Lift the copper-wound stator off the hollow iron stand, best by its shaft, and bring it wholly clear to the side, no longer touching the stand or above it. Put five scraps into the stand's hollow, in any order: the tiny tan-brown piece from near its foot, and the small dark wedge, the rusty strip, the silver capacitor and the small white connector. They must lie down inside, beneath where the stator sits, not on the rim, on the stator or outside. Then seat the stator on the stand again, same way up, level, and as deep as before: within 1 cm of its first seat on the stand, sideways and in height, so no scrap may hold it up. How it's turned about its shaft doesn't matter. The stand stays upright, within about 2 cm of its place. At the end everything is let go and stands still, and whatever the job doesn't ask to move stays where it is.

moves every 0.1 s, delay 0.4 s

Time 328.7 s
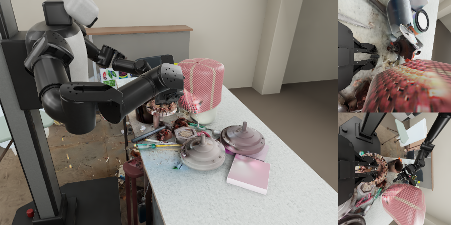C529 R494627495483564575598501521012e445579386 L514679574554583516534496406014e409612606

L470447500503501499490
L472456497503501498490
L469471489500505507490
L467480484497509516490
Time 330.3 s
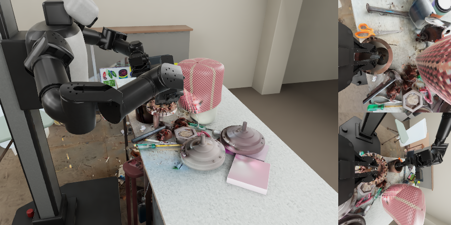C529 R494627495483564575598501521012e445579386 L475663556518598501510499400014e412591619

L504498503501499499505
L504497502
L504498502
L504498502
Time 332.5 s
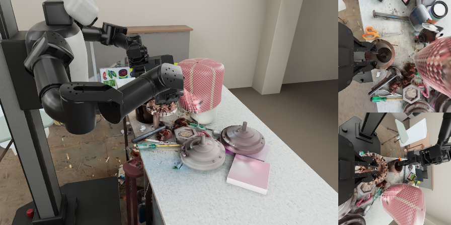C529 R494627495483564575598501521012e445579386 L472649553517598502510500401021e415584620

L491523461500508499505e523499479
L495539482501505498517
L496550491500502496515
L493546498500500498516
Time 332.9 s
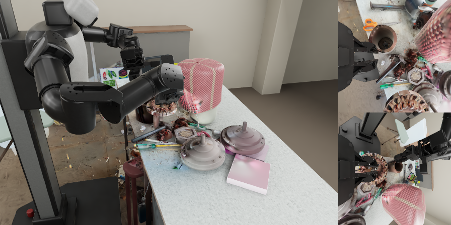C529 R494627495483564575598501521012e445579386 L468648533519598499497500400021e425584612

L492534499500501500510e499506498
L497517500500500500506e502498499
L499506501
hold
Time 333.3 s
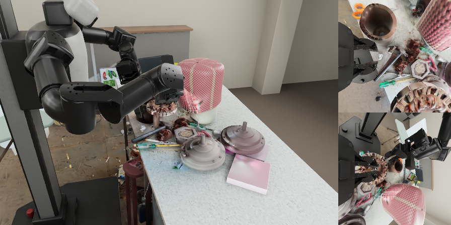C529 R494627495483564575598501521012e445579386 L468662525524597498491500400036e429587607

hold
hold
hold
L501509499
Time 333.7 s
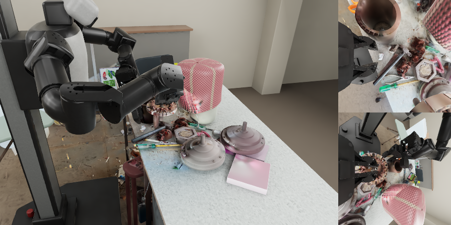C529 R494627495483564575598501521012e445579386 L467668525524597498491500400044e429589607

L502517499
L502524499
L502526499
L501520500
L500514500e504498496
L500507499500501500460e505494498
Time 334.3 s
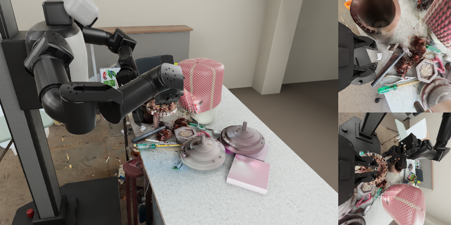C529 R494627495483564575598501521012e445579386 L468673525525597498491500400044e429590606

L500502501501501500460
L499500501500500500465
L499500500500500500469
L499501500500500500469
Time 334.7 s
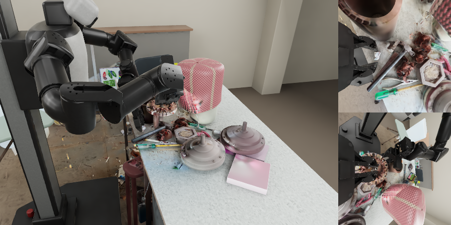C529 R494627495483564575598501521012e445579386 L469680524525597498491500400040e430592604

L499501501500500500469
hold
hold
hold
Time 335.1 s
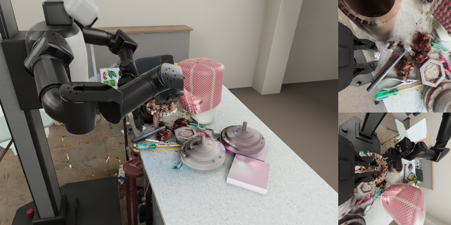C529 R494627495483564575598501521012e445579386 L469680525525597498491500400032e431590604

hold
L500490500
L500479500
L501460499500500501490
L499448499500500502490
L501441500500500502490
L500440503500500503490
L504453516500500503490e499461512
L508467527500500502490e492461517
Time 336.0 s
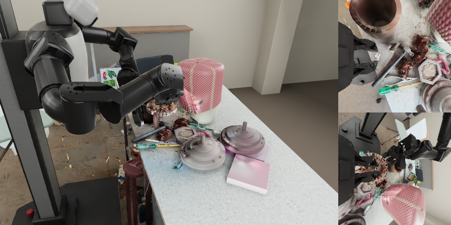C529 R494627495483564575598501521012e445579386 L467670525522598499491501400032e431586605

L513483549501500502490
L515492561501500503490
L516501560501498504490
L514506550501498504490
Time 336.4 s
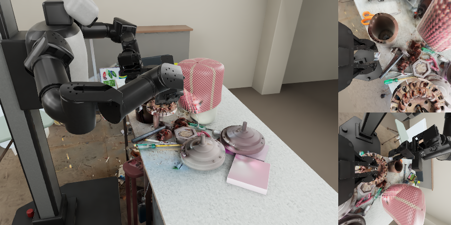C529 R494627495483564575598501521012e445579386 L466650528516599498491500400032e431575609

L510523533501498503490
L509536520
L503549508
L503554502
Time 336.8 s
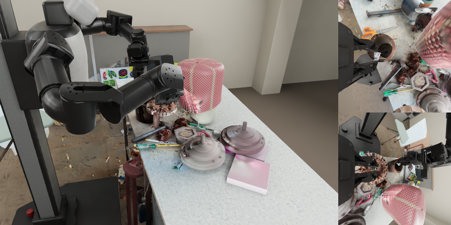C529 R494627495483564575598501521012e445579386 L471648549511599499490500401032e423568618

L501545499
L500533499
L501515499500500500514
L500505499500500500507
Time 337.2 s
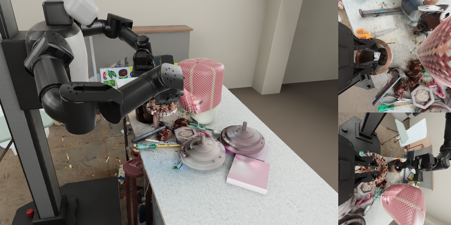C529 R494627495483564575598501521012e445579386 L475663557510600500491501400032e422573618

L501499498500500500505
hold
hold
hold
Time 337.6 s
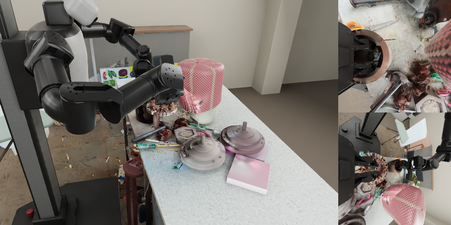C529 R494627495483564575598501521012e445579386 L475674557509600500491501400035e424578616

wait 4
L499489500
L498479500
R497500510 L497458500
R493500520 L495443500
R485498542 L496445504499501498500
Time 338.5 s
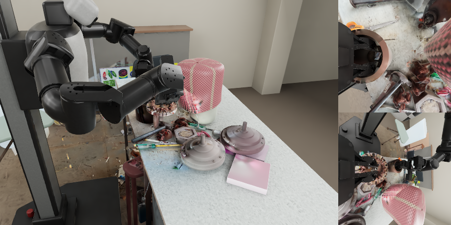C529 R494627495483564575598501521012e445579386 L475673557509600500491501400038e424577616

R480498556 L496456512
R475497565 L492471522499503491500
R475497565 L491480527498506484500
R476497566e525530551 L482488540497508479500
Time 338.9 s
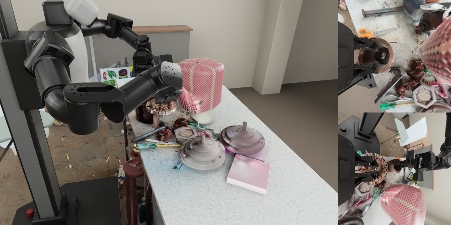C529 R493628501484565574598501520012e448581389 L473657556508600499491500400038e421571619

R476497566e522531558 L479491549497509476500
R477496567 L476496548496509479500
R478497565 L478499539495510482500
R484507550 L481504536495510484500
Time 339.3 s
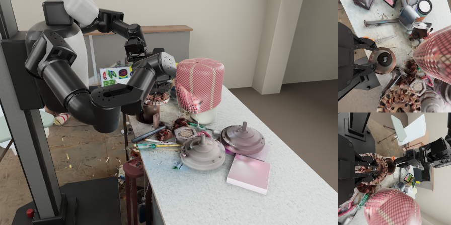C529 R485628525484565574598502520012e458589404 L470645565524597495484499401038e405566627

R490506525 L483505525497507489500
R495515516 L482508524496507489500
R499510511 L487506517496507491500e460487485
R495518508e492514505 L482510519497504495500e470485487
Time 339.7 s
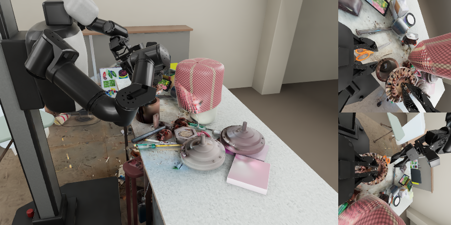C529 R476628550483564575598501521012e466599426 L464643581551584482467499406038e368565633

R497527505e489516499 L487506516498506493500
R498532503 L490507515499502497500
R495528501 L493507508
R498515500 L498502502
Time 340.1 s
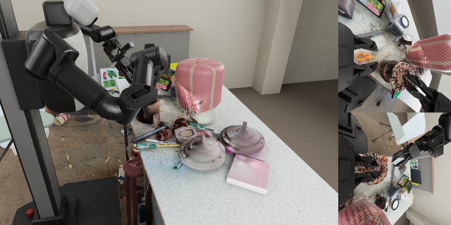C529 R475633557483565574598501521012e466602432 L459644588561574470456500410038e347562627

R499505500 L499502502
L499502502
L499501502
hold
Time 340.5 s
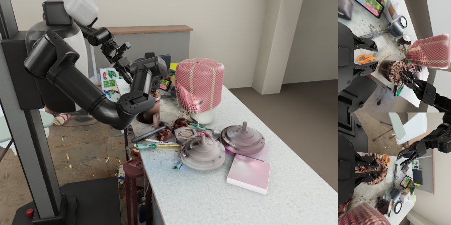C529 R474643557483565574598501521012e463606432 L457646592563570467453501412038e342560625

hold
hold
hold
R499502500
R499503500
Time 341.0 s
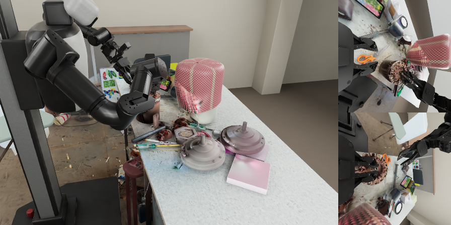C529 R474644557483565575598501521012e462606432 L456646592563571467453500412038e342560625

R499506500
R500507500
R501508499
R501509499
R500508500
R500507500
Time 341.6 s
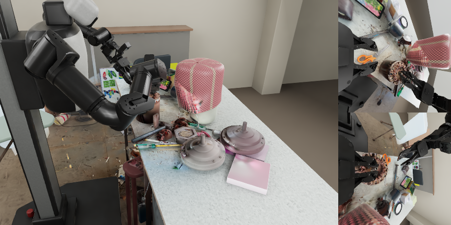C529 R474645558483564575598501521012e462607431 L456646592563571467453501412038e342560625

R500504501
R499502502
R499503502
R499504502
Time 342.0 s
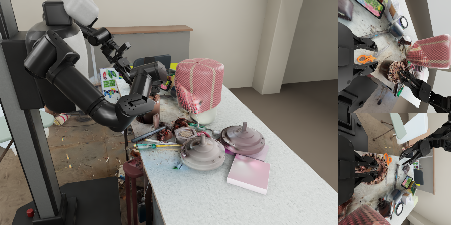C529 R474647558483564575598501521012e461608431 L456646592563571467453501412038e342560625

R500503501
R499503501
R499503500
R499503500
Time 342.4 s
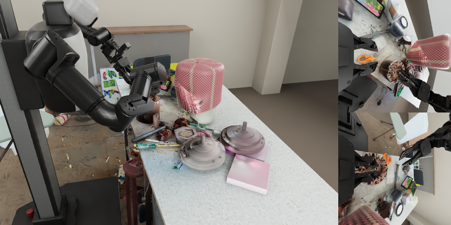C529 R474648558483564575598501521012e461608431 L456646592563571467453501412038e342560625

R500503500
R500503500
R500503499
R500503499
R500503499
R500502499
R500502498
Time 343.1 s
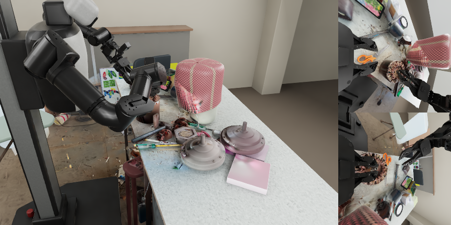C529 R474648559483564575598501521012e461608432 L456646592563571467453501412038e342560625

R500502498
R500502499
R500502499500500500518
R500502499500500500518
R500502498500500500516
R501501498500500500507
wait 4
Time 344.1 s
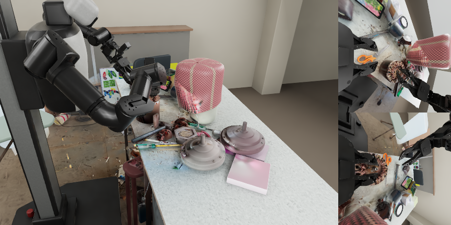C529 R474648559483564575598501521028e461608432 L456646592563571467453501412038e342560625

R502492492
R503484485
R508470473
R510460465
R512464469
R508473478
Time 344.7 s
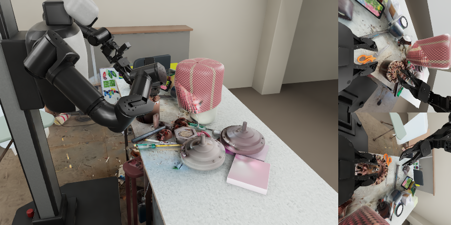C529 R474648557482564575598501522029e461608431 L456646592563571467453501412038e342560625

R503486489e499498494
R502494497e499502500
R499499501
R499499501
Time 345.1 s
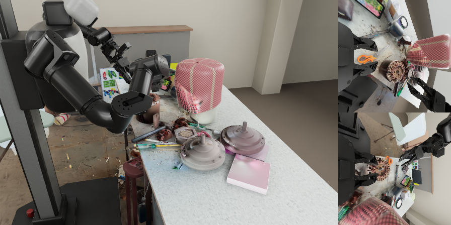C529 R477635544483564575598501522029e462602420 L456646592563571467453501412038e342560625

hold
hold
hold
hold
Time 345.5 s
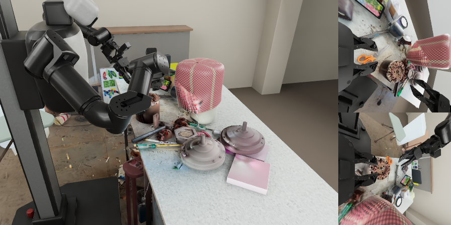C529 R477633542483564575598501521029e461601419 L456646592563571467453501412038e342560625

hold
hold
hold
hold
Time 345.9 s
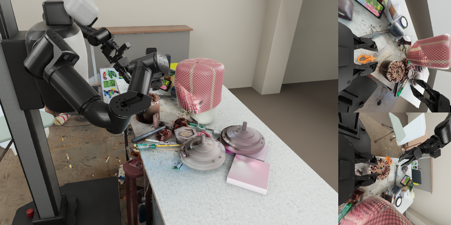C529 R477632542483564575598501522029e461601419 L456646592563571467453501412038e342560625

hold
hold
hold
hold
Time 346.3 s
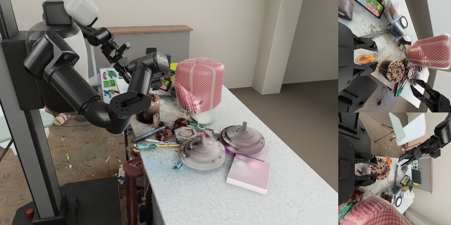C529 R477632543483564575598501522029e461601419 L456646592563571467453501412038e342560625

hold
hold
hold
hold
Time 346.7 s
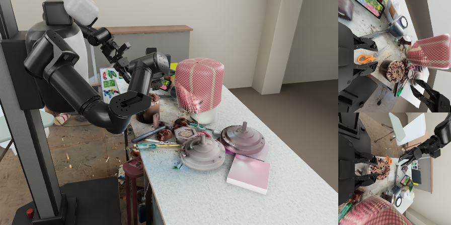C529 R477632543483564575598501522029e461601419 L456646592563571467453501412038e342560625

done
